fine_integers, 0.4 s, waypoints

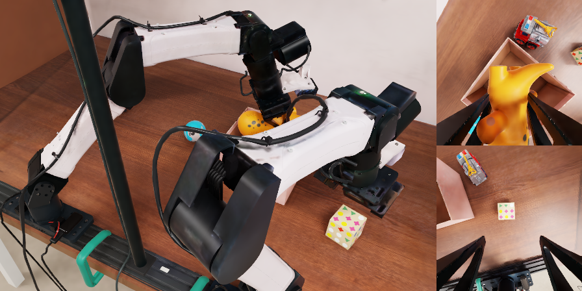R 214 -330 178, 34 -10 -93, -29 -96 0, 84. L 396 -112 152, 27 -20 -94, -77 -64 -8, 50. Camera -318 -332 717, 66 35 -66, 46 -89 0
21442,-33037,17789,30058,-4409,5561,8436,39552,-11199,15204,27344,-13041,5217,4988

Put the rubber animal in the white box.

21458,-33032,17796,30053,-4410,5580,8450,39851,-10782,9440,28113,-12177,5106,828
